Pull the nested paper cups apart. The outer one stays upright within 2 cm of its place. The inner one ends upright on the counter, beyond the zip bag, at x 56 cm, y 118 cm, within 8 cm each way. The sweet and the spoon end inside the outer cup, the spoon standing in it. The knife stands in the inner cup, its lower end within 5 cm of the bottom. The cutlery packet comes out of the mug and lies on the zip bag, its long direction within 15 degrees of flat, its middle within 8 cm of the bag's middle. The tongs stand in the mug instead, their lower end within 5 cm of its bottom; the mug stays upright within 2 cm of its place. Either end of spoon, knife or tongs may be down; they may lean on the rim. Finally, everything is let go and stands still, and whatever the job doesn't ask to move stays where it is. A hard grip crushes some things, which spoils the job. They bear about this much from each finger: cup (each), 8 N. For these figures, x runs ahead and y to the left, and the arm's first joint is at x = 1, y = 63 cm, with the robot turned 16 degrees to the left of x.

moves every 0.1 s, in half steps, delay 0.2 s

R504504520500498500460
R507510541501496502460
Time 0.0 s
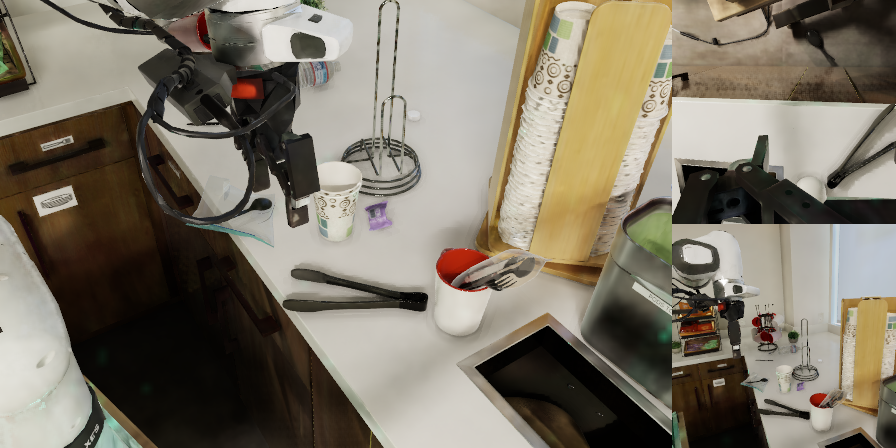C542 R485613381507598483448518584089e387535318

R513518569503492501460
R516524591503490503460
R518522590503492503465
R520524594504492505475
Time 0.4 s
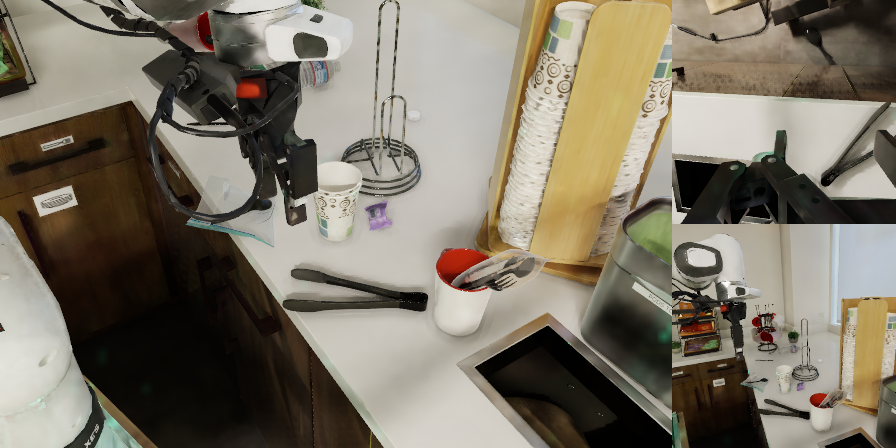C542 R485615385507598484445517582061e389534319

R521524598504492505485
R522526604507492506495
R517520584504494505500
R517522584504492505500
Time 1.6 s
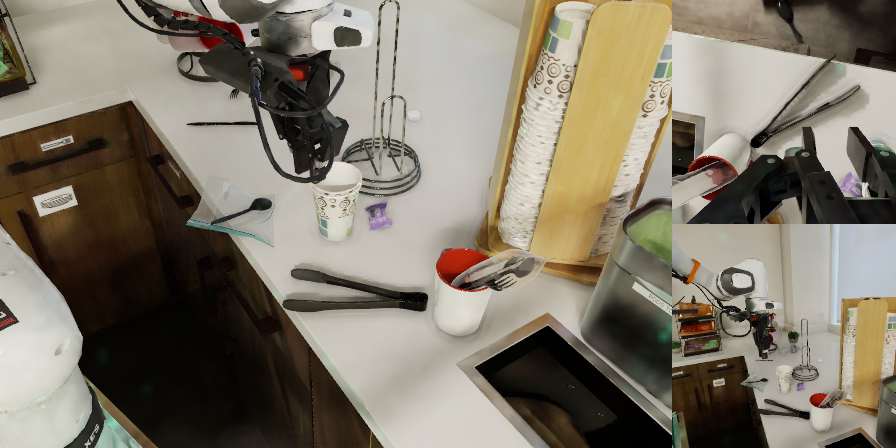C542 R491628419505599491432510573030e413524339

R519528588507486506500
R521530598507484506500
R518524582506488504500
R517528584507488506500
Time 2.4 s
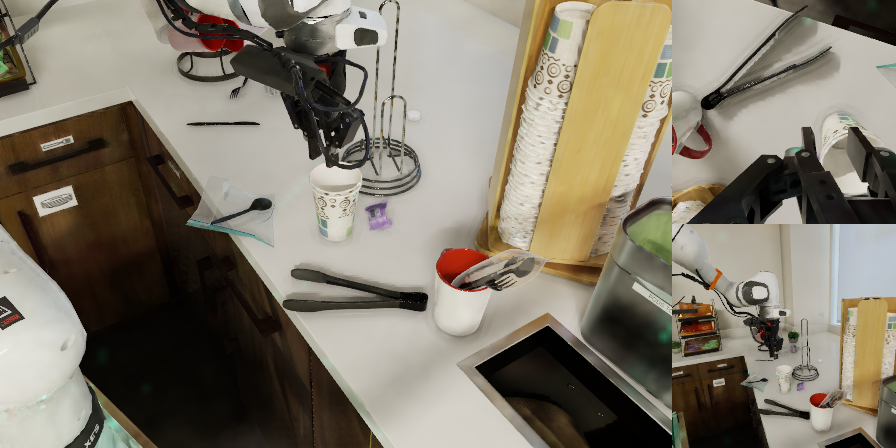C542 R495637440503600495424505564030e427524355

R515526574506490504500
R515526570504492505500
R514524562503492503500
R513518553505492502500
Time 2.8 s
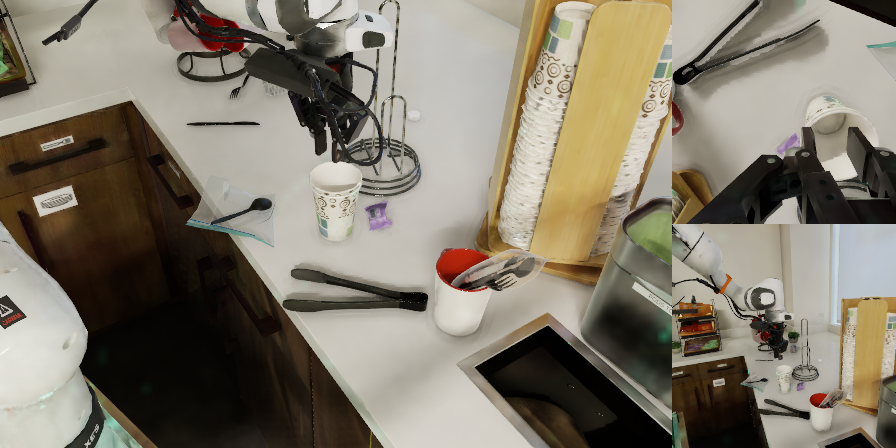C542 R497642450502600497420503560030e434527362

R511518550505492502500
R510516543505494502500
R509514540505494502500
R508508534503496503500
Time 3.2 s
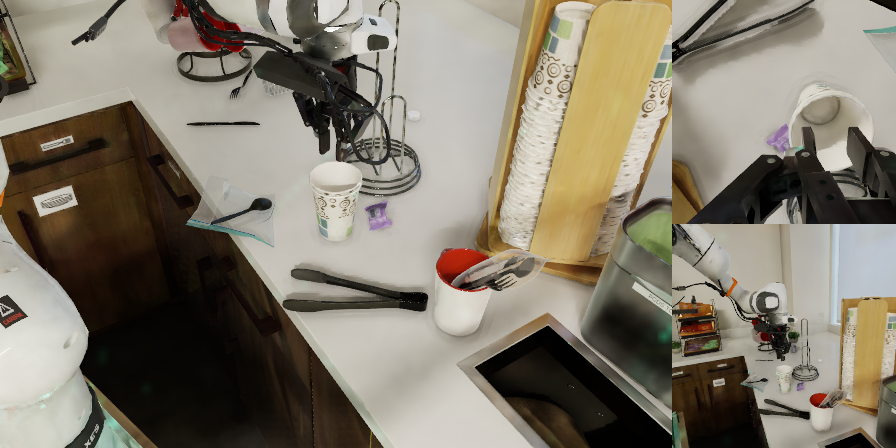C542 R498646456501600498419502558030e438529367

R507508530
R506508528
R503508527505496502500
R503506523
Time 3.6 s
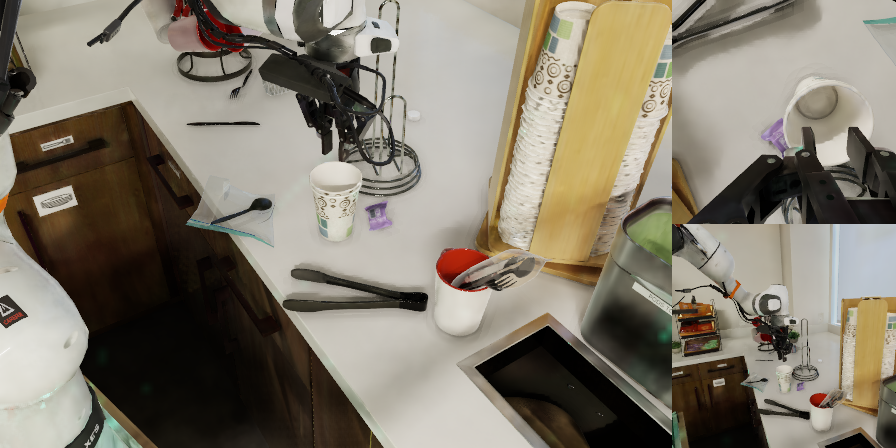C542 R499648459500600498418501557030e440530370

R503506521
R502508519
R501504517
R502502514
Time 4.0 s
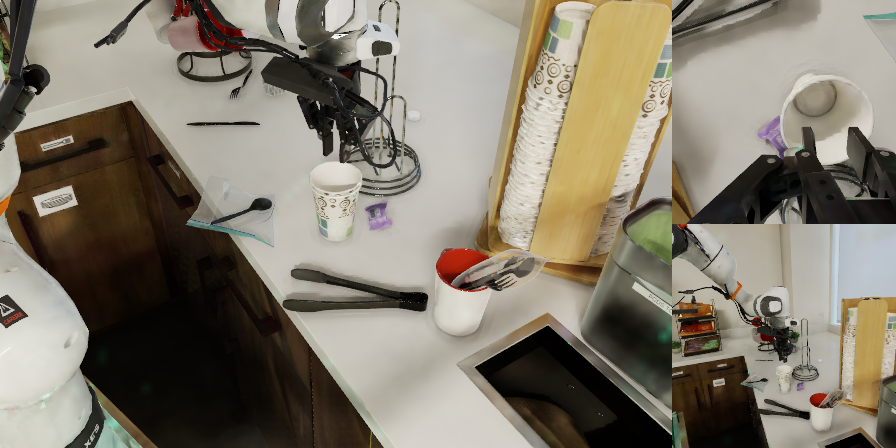C542 R499650461500600498417501556030e441531372

R502498514
R502496514
R502494514
R502494514
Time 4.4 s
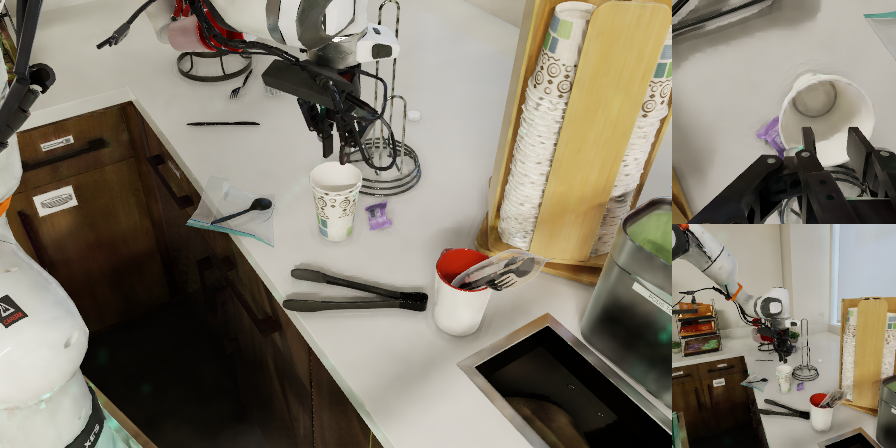C542 R499651461500600499417501556030e441531372

R500496511
R501498508
hold
hold
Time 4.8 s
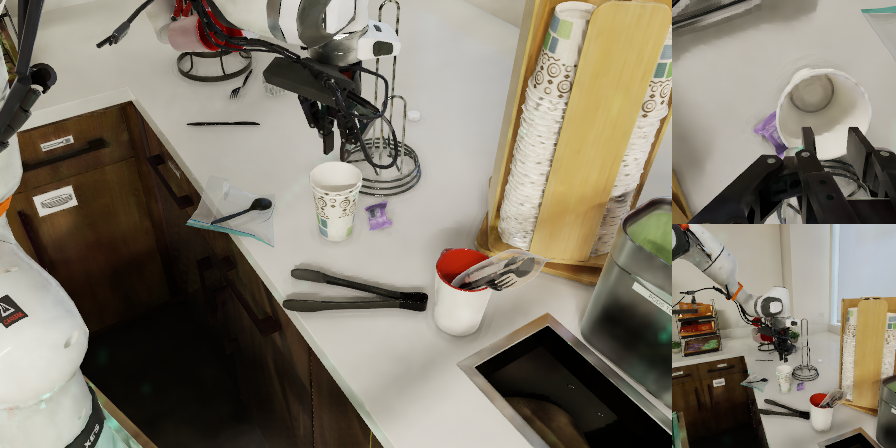C542 R499650462500600500417500556030e441531372

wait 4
R497510499
R497522499
R495536498
R494546496
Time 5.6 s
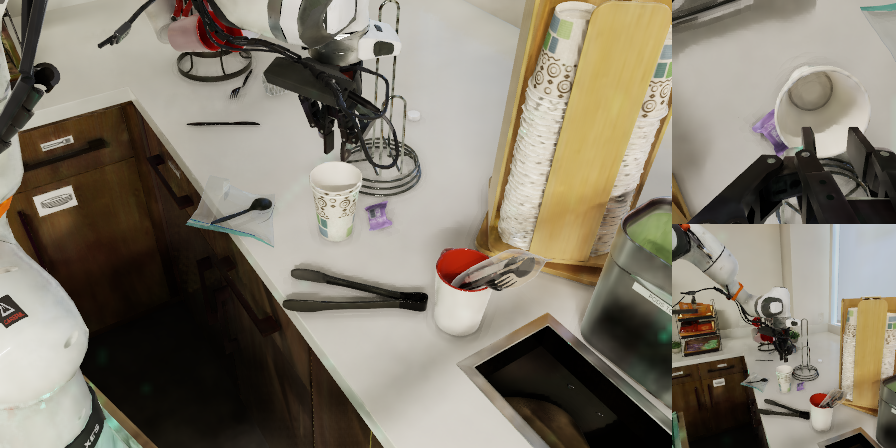C542 R499651463500600500417499556030e442532373

R493540494
R495538493
R497530493
R496526491
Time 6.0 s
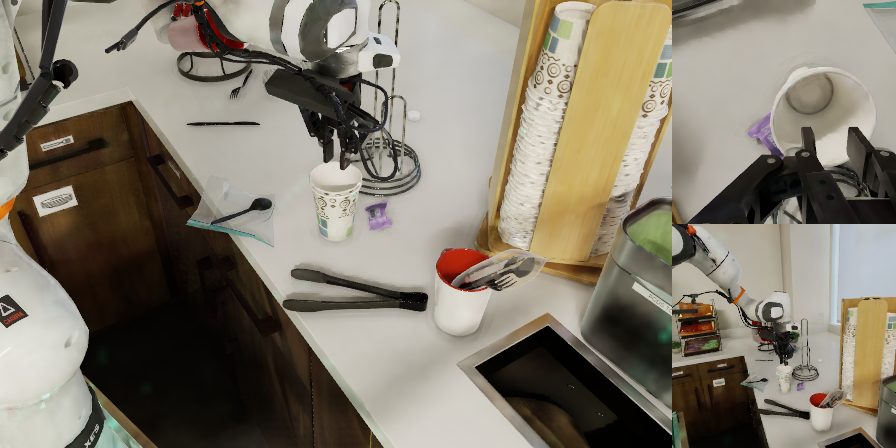C542 R499656464499600501417499555030e443533375

R498518490
R498516490
R498516490
R498518490
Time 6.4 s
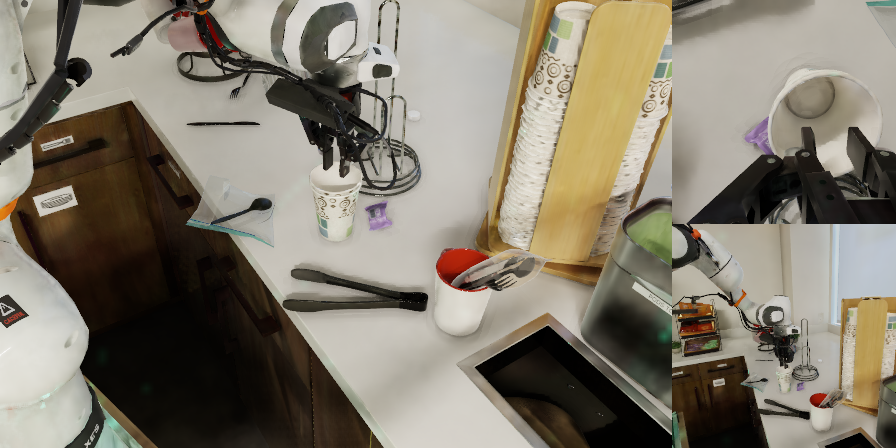C542 R499660464499600501417498555030e445534376

R497518488
R497518488
R499512487
R500508489
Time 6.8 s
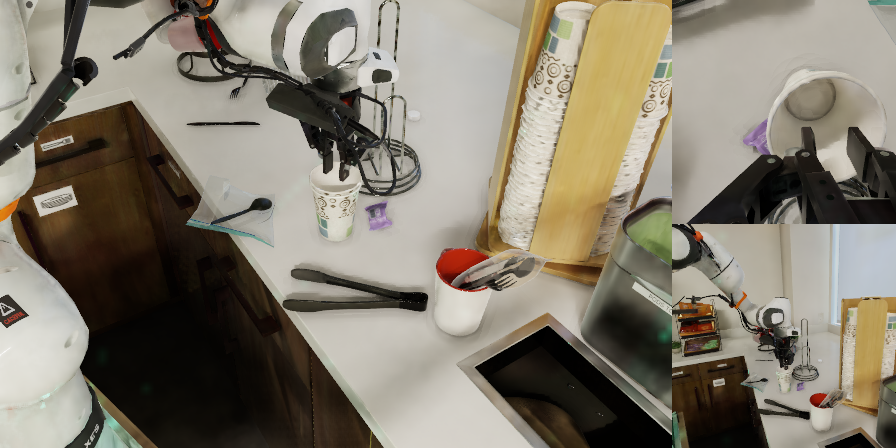C542 R499662464499600501417498555030e445535377

R500504489
R500502489
R500502489
R500502489
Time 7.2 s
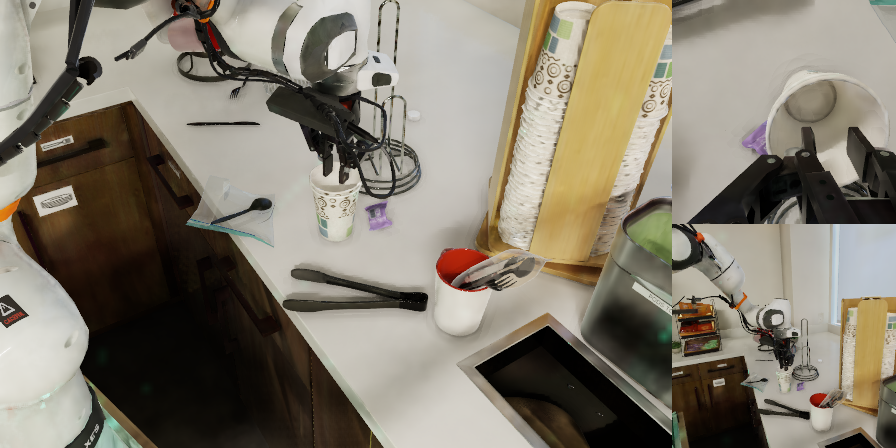C542 R499663464498600501417498555030e446535378

R500502489
R500500489
R500498491
R501496493
R502494495
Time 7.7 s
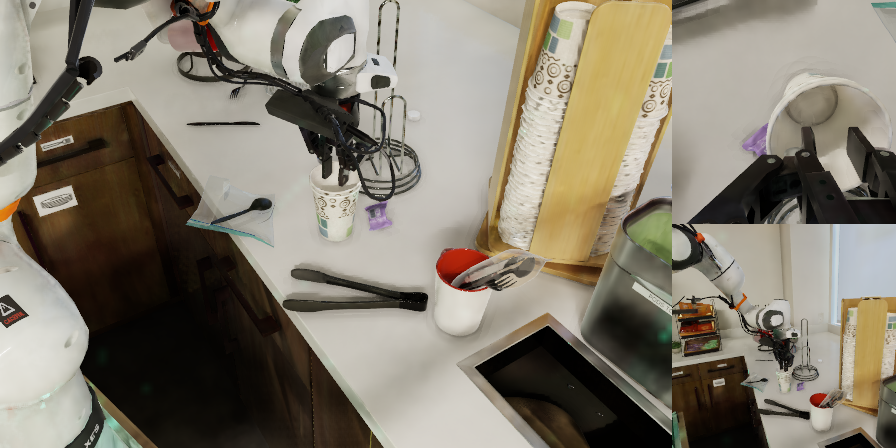C542 R498664463499600501416499555030e446535378

R500492496
R499494498
R499494498
hold
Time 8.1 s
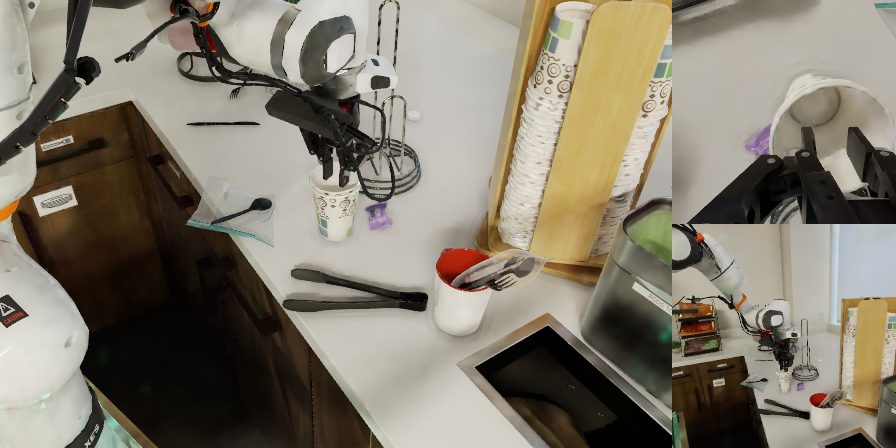C542 R499664463500600500417499555030e446535377

hold
hold
hold
hold
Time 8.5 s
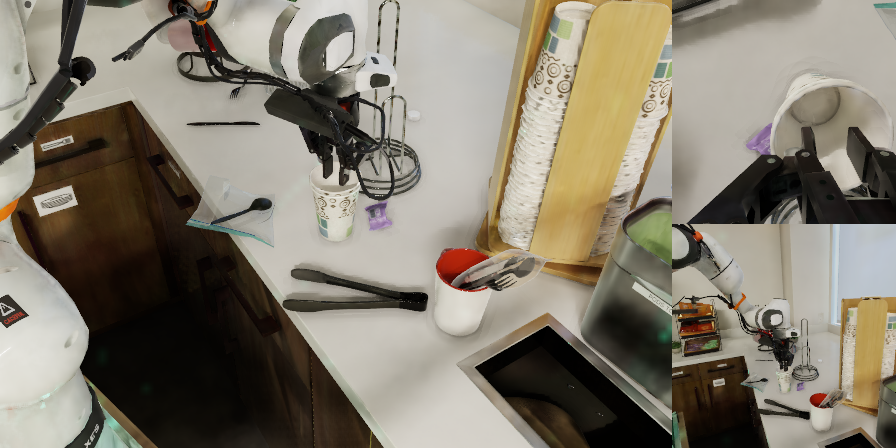C542 R499663463500600501417500556030e445534377

R500504500498500501517
R500508500498500501517
R500516500498500501515
R500520500498500501505
R501524502
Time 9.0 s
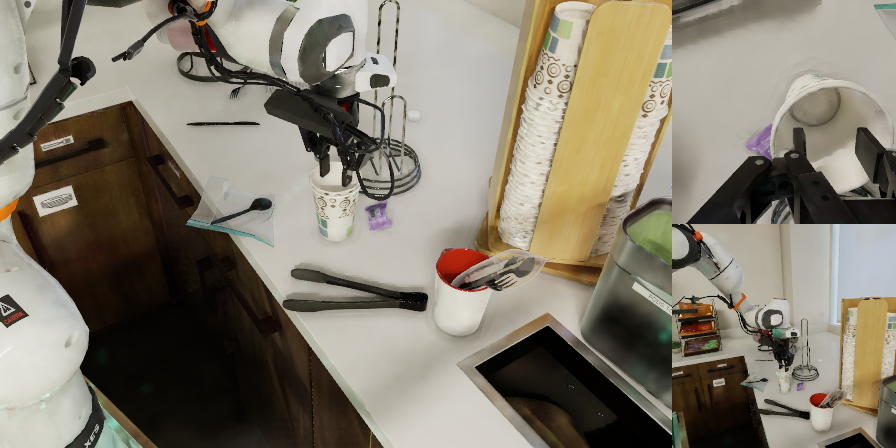C542 R499663463500600500417500556045e445534377

R502526505
R503530507
R504532509
R505534511
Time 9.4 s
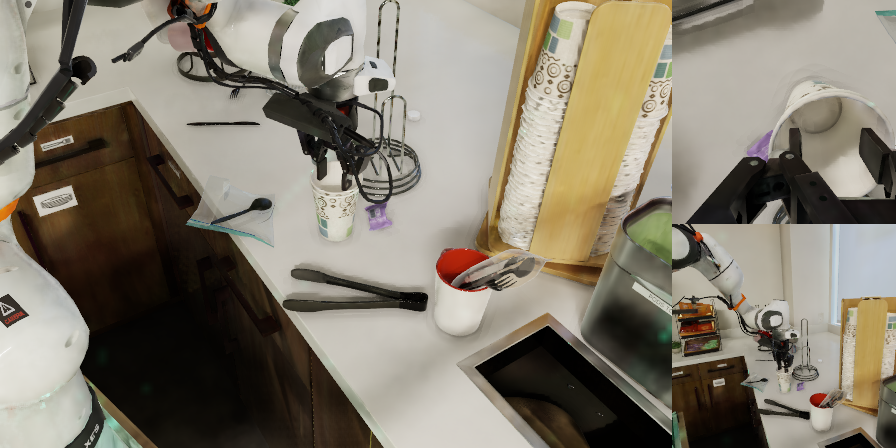C542 R498665461500600499417500556048e445535377

R505532511
R507530510
R507526510
R507524510
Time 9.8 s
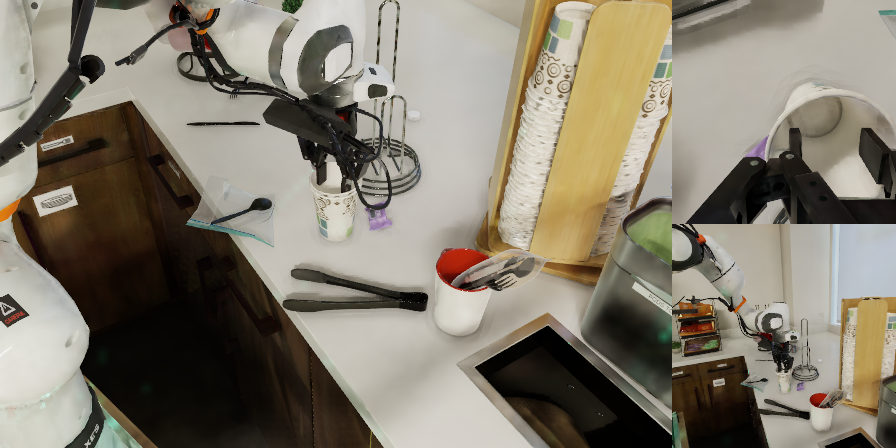C542 R498667461499600499417500556047e446535378

R505524511
R505522511
R504522509
R506522508
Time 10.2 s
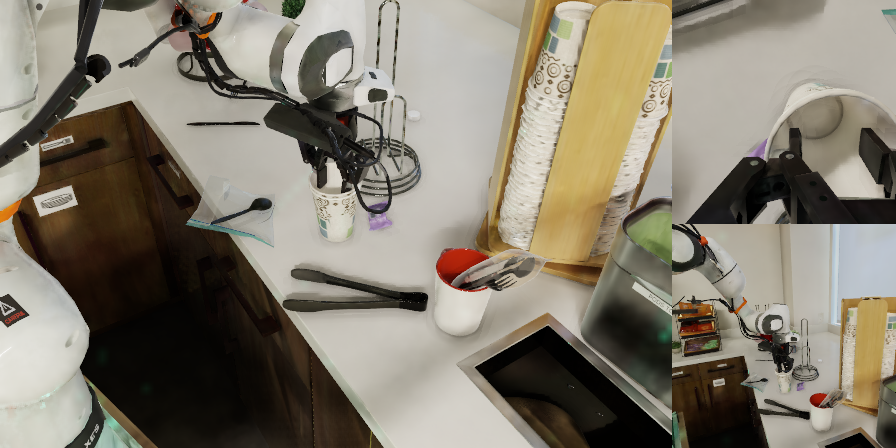C542 R498669461499600499417500556047e447536379

R506522508
R506524508
R504524509
R504526509
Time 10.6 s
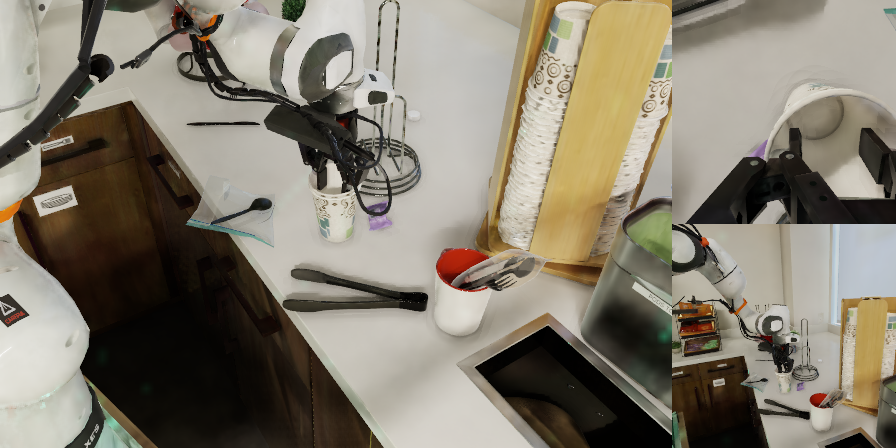C542 R498670462500600499417500556047e447536379

R503526507
R503524507
R503524507
R502526505
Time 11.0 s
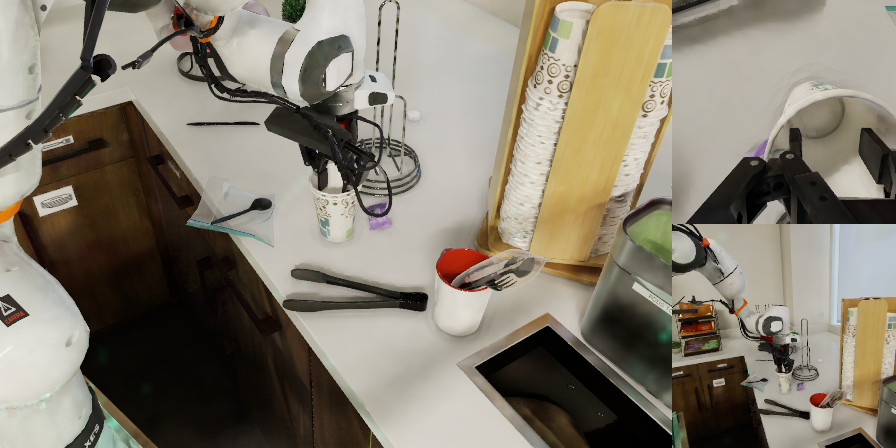C542 R498670462500600500417500556047e447537380

R501526506
R500500500
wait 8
R500502500
R500506500
R500508500
R500510500
R500512500
R500514500
R500516500
R500520500
R500522500
R500522500
R500522500
R500524500
R500526500
R500500500
R500500500
hold
hold
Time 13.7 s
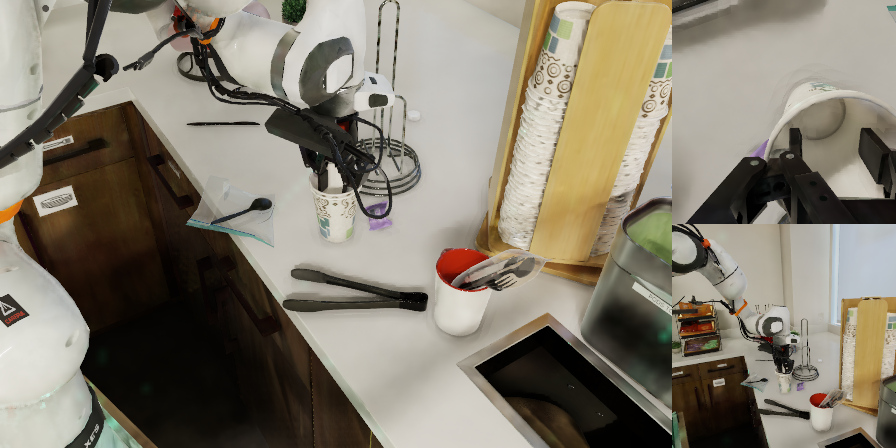C542 R498671462500600500417500556047e447537380

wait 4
R500494500
R500490500
R500482500
R500472500
R500458500
R499446503
R500432504
R498426505
R498418505
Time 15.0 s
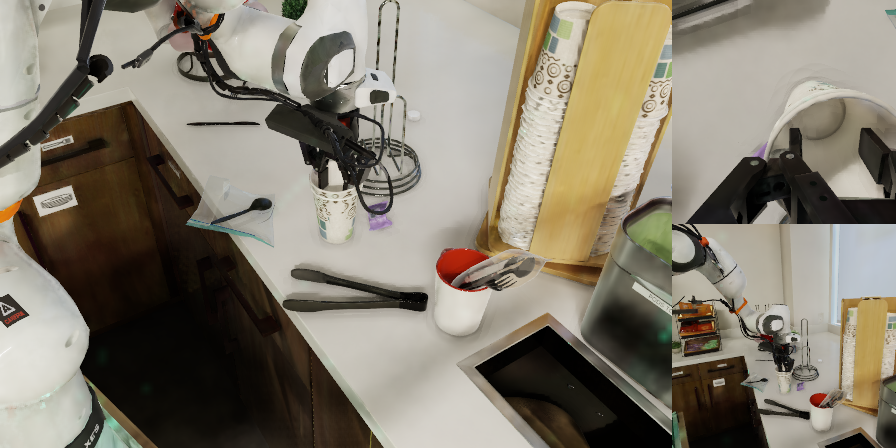C542 R499668461499600498417500556047e447536379

R496414506
R494408507
R494404507
R493394505504502500500
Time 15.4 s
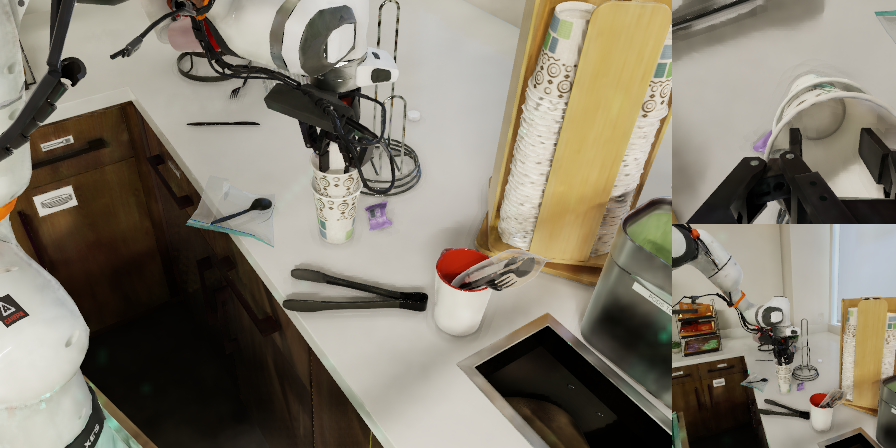C542 R499659461500600498417501556047e444533375

R495388504504506500500
R480390524503514501500
R467396545503520501500
R449426568502524499500
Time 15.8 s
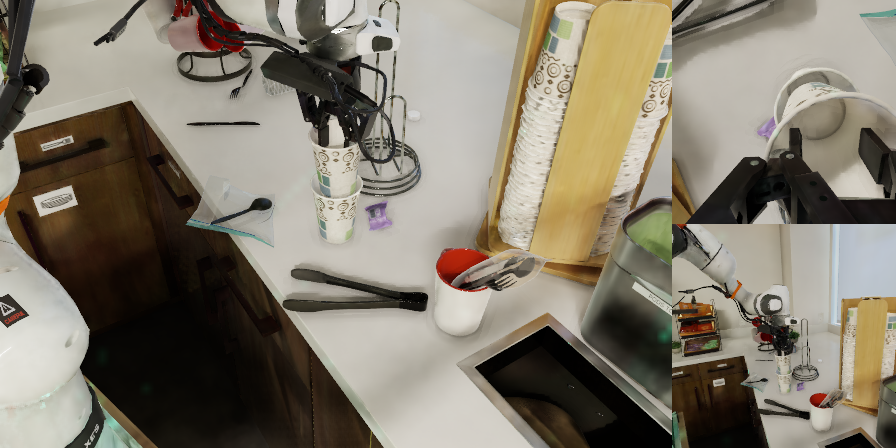C542 R499647461500600498418501558047e440531371

R439456584502526499500
R436478589502528499500
R440496592502528499500
R447508593500530500500
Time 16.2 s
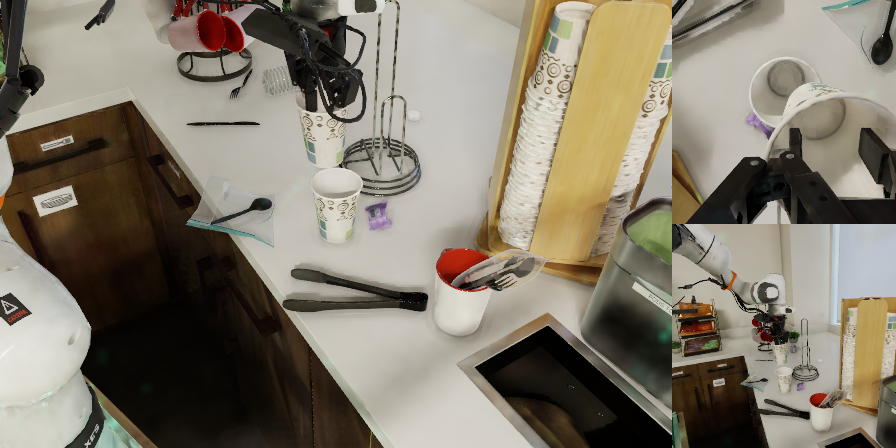C542 R492636469500600499426500567047e437530370

R452512595500530500500
R468510575499524498500
R468512577499524498500
R467514578499526498500
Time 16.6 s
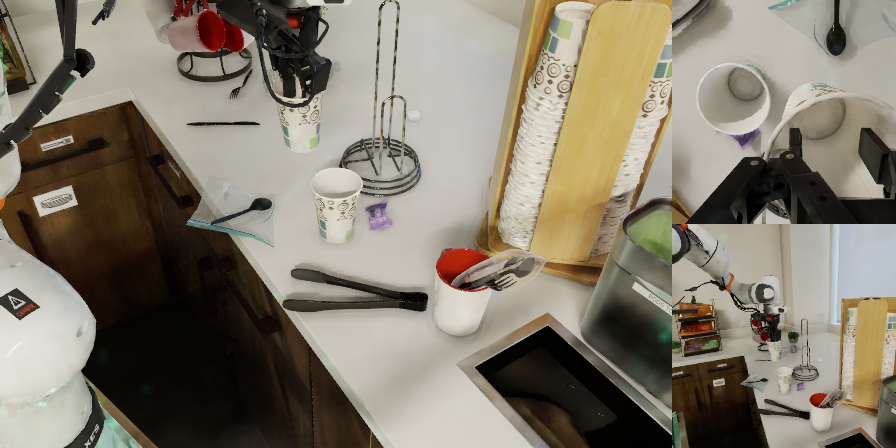C542 R483637480499600500436499577047e438532376

R459514586499528498500
R467512574499522498500
R464514577499524498500
R461518580499526498500
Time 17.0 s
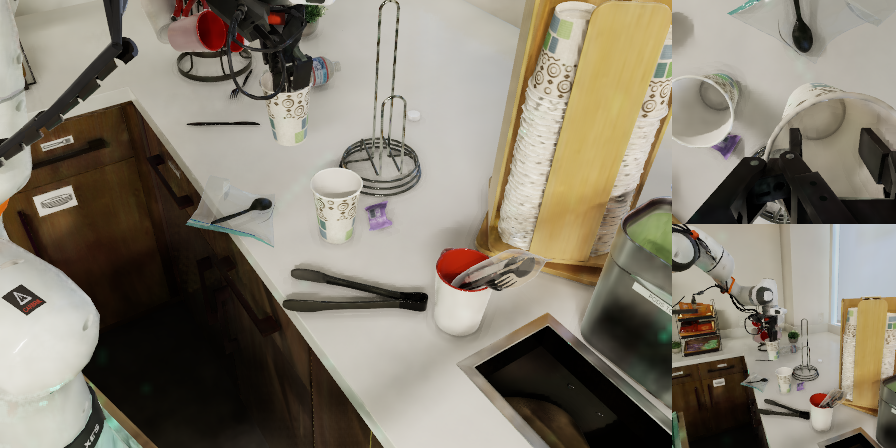C542 R476640489499600500446499584047e439535382

R457522587499530498500
R465518574498522496500
R463522575498522496500
R465524579498526496500
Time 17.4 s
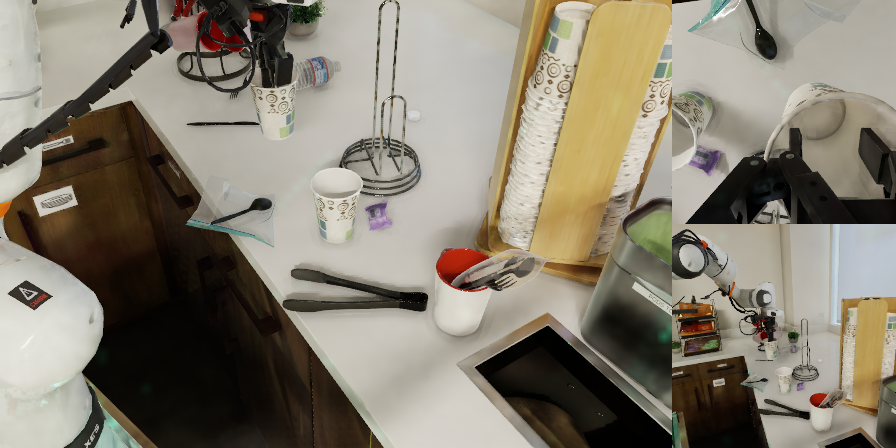C542 R470643498498600500457499590047e439539388

R459528586501530497500
R469522573501522497500
R469528573500522496500
R468532575500524496500
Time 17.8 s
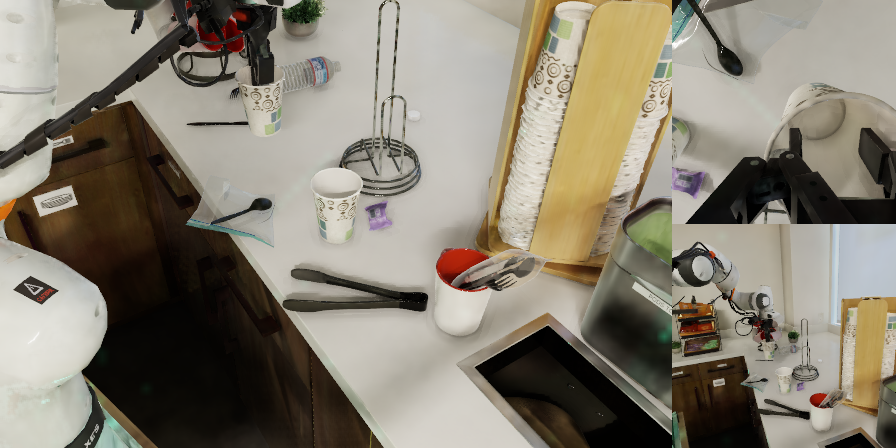C542 R463647507498600500469500595047e439545395

R470530572500524496500
R466536576498524496500
R466540576498522496500
R478530564500518496500
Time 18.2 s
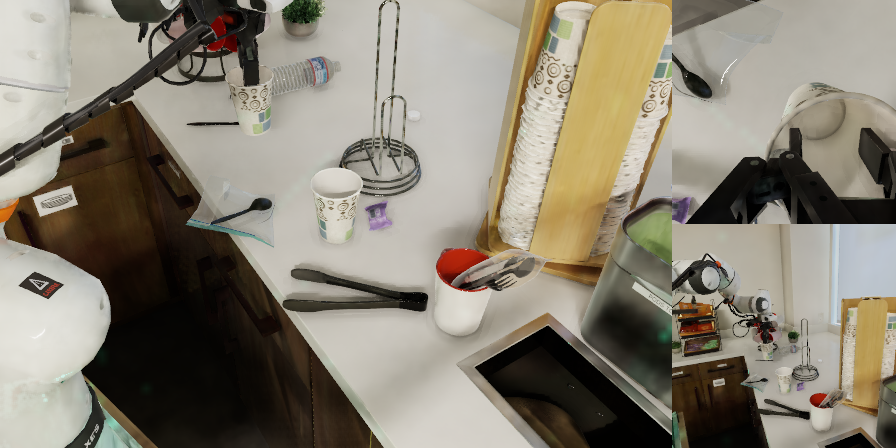C542 R457652516498600500480500598047e438551402

R481532561500516496500
R484530553500514496500
R489522544500512496500
R490522542500510496500
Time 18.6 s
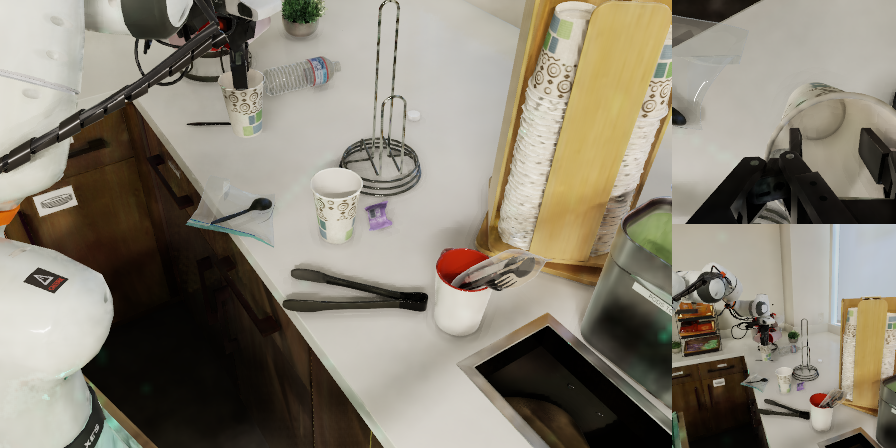C542 R452658523498600499489500599047e437558409

R492520536500510496500
R492518532500508496500
R496512526500506496500
R497510523500504496500
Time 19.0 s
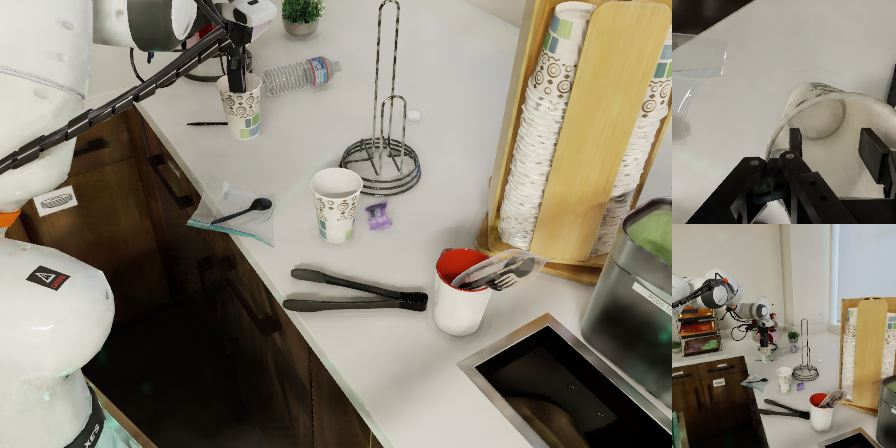C542 R450663527498600499494501600047e436563412

R498510521500504496500
R497512519500504496500
R498508516500504496500
R500508515
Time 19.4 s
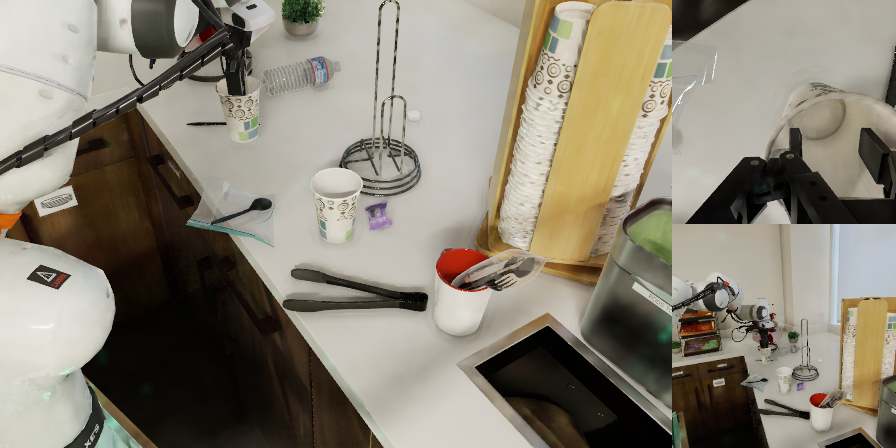C542 R449665528498600499496501600047e436566414

R500508515
R500504515
R499502513
R501498513
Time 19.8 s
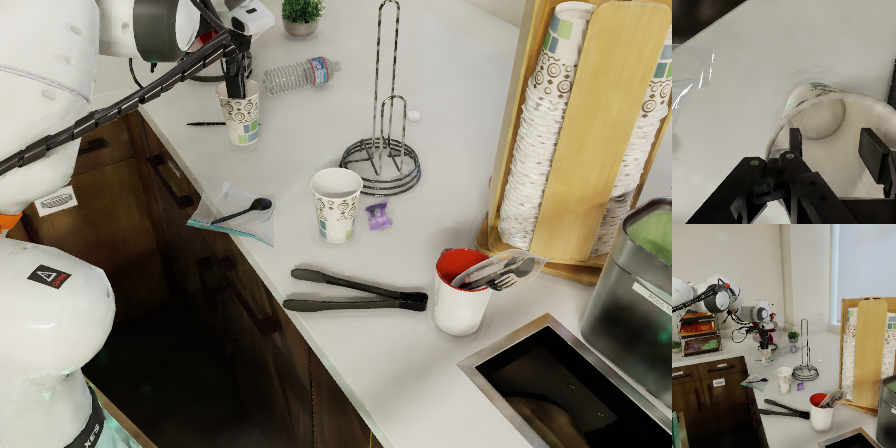C542 R449667529498600499497501600047e436567415

R501496513
R501496513
R501496513
R500496511
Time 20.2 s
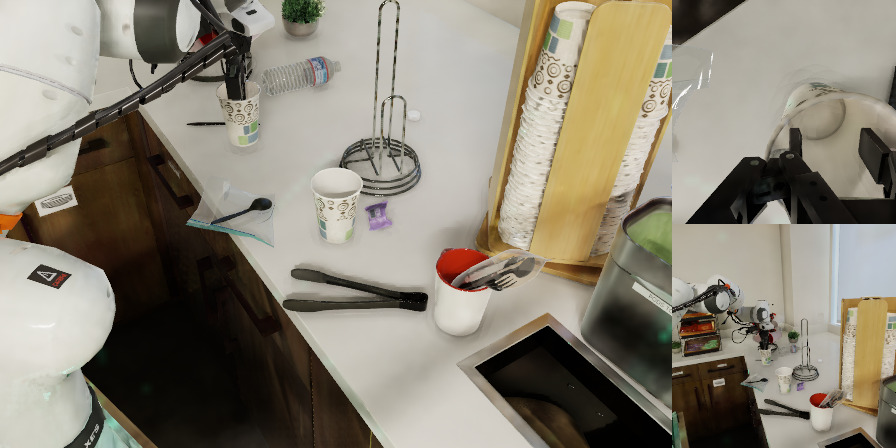C542 R449667529498600499497501600047e436568415

R500498509
R500500504
hold
hold
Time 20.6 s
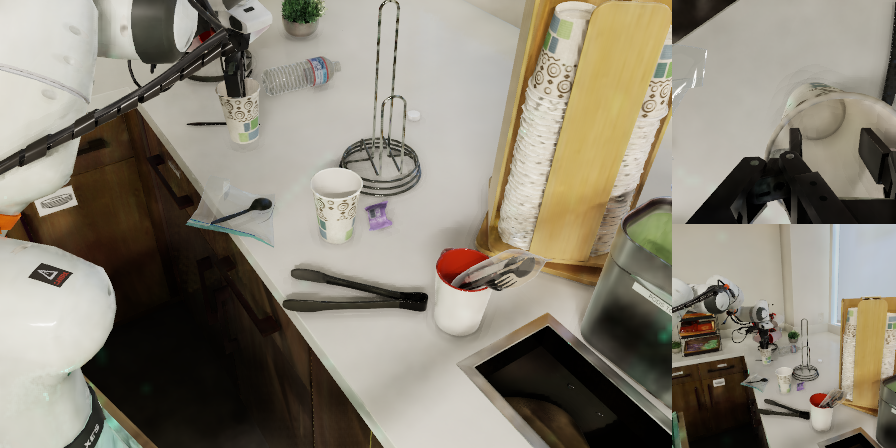C542 R449667530500600499497501600047e435568415

hold
hold
hold
hold
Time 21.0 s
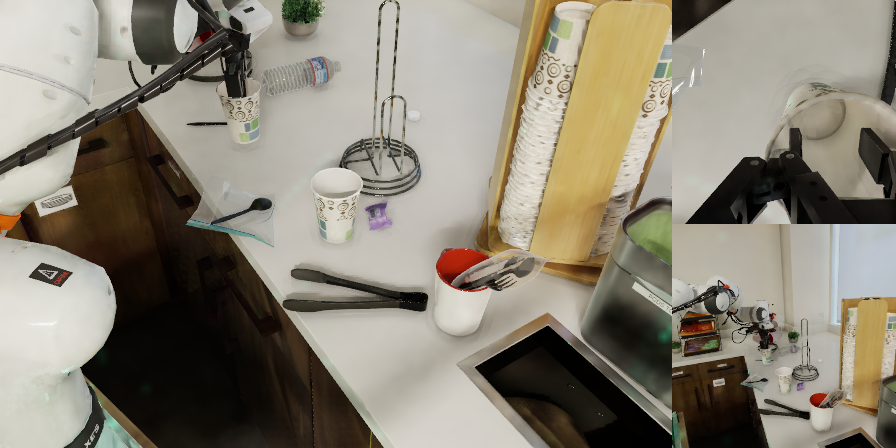C542 R449667531500600499497501600047e435569416

R499508498
R499516498
R499522498
R499526498
R500524500
R502522504
R502522505
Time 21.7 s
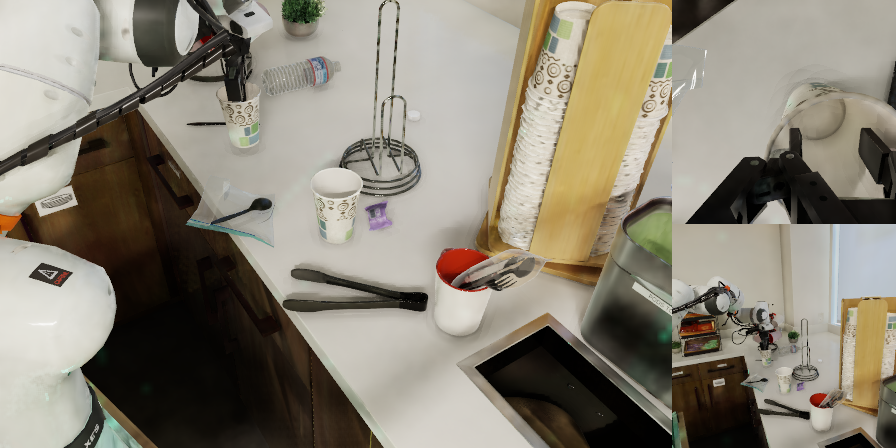C542 R449670530500600498497502600047e435569416

R501518508
R501516508
R502512510
R502508510506500499500
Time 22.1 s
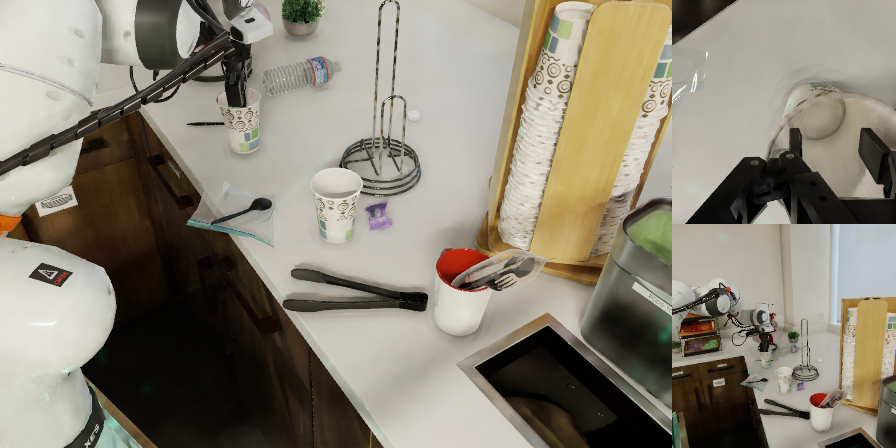C542 R449672529500600497497503600047e435571417

R502504510506500499500
R502504510
R501504508
R501504508
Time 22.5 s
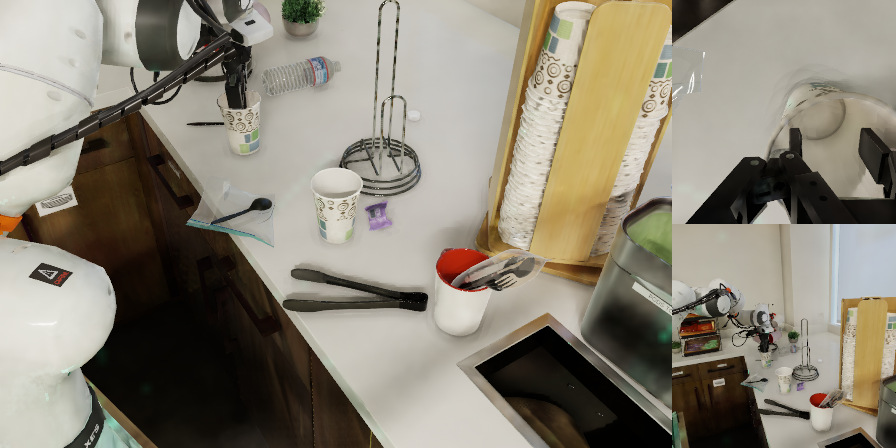C542 R449673529500600497497503600047e435571417

R502504504
hold
R501502497
R500500496
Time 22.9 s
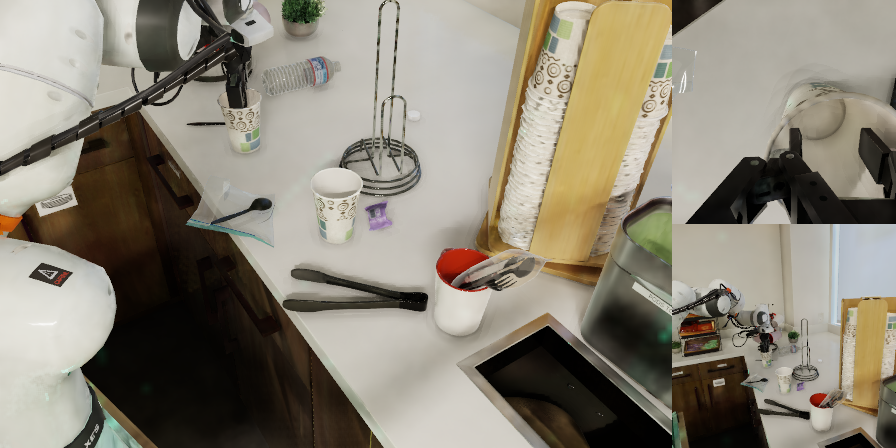C542 R449673531500600500497500600047e435571417

R500498496
R499498494
R499498494
R499498494
R498498495
R498498495
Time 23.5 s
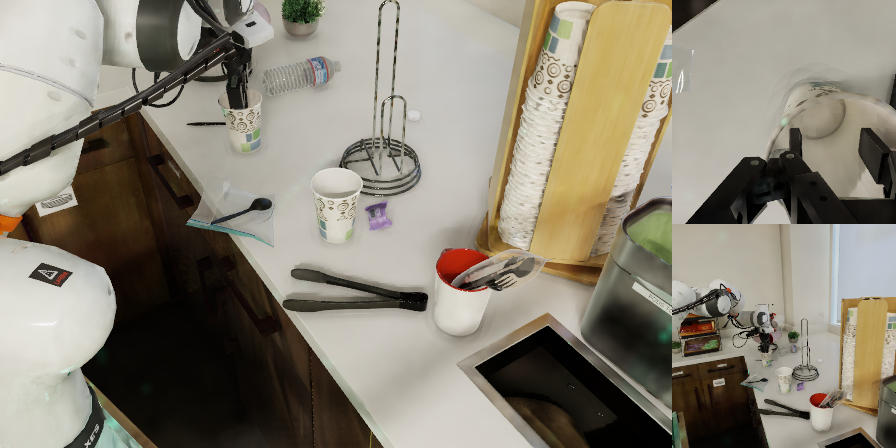C542 R449674531500600500497500600047e435571417

R498498495
R498498496
hold
hold
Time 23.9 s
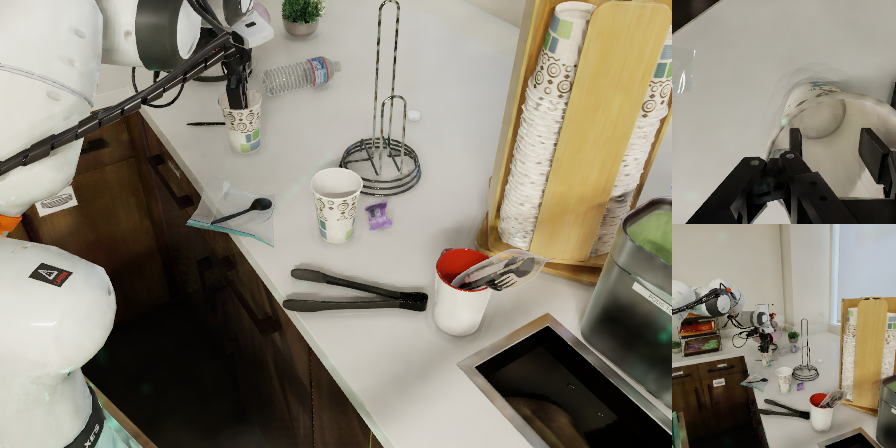C542 R449674530500600500497500600047e435571417

hold
hold
R500498500500500500487
R500498500500500500487
R500498500500500500489
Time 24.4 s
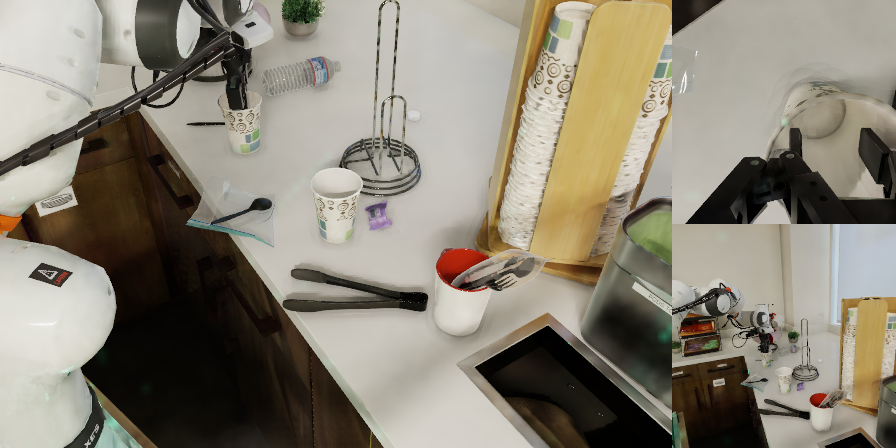C542 R449674530500600500497500600046e435570416

hold
hold
R500500500
hold
